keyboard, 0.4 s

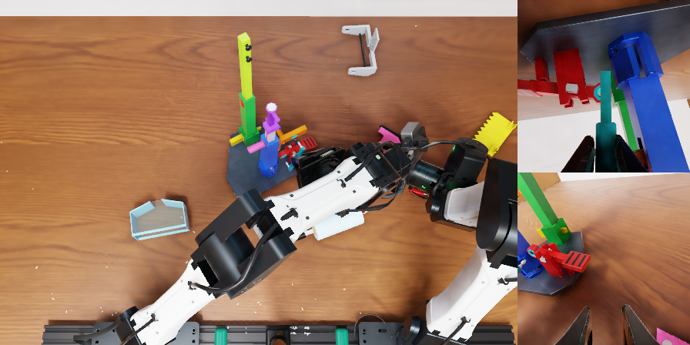R 232 844 345, -81 22 54, 59 33 74, 17. L 77 813 311, -49 67 56, -85 -20 -49, 11. Camera 909, 0 94 33, 100 0 0

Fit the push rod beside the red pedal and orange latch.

R> x1 L> x11
